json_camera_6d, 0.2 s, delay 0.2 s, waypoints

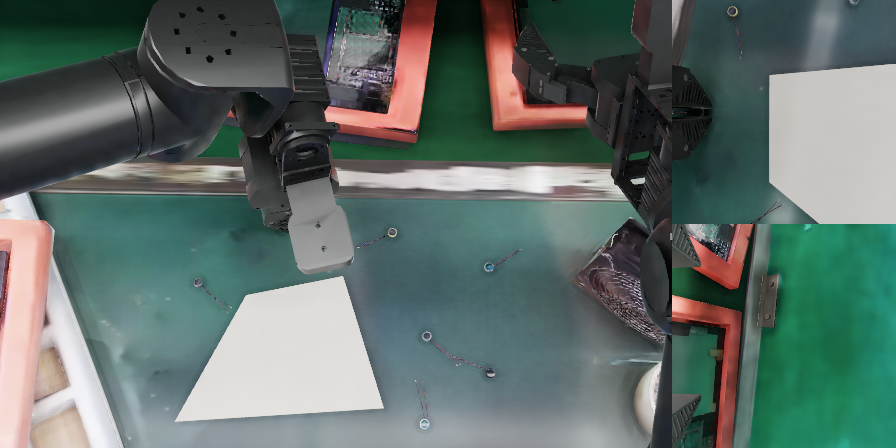R 234 -191 808, -10 -61 78, 99 -12 4, 108. L -42 -8 899, 0 30 95, -98 20 -6, 8. Camera 869, 0 -31 -95
{"right": {"position": [0.234, -0.191, 0.808], "rotation": [-0.075, -0.781, -0.620, 0.992, -0.123, 0.035], "gripper": 0.108}, "left": {"position": [-0.042, -0.008, 0.899], "rotation": [0.204, 0.932, -0.298, -0.979, 0.195, -0.059], "gripper": 0.008}}

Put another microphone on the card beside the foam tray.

{"right": {"position": [0.234, -0.191, 0.808], "rotation": [-0.075, -0.781, -0.620, 0.992, -0.123, 0.035], "gripper": 0.108}, "left": {"position": [-0.044, -0.014, 0.880], "rotation": [0.209, 0.933, -0.295, -0.978, 0.199, -0.063], "gripper": 0.003}}
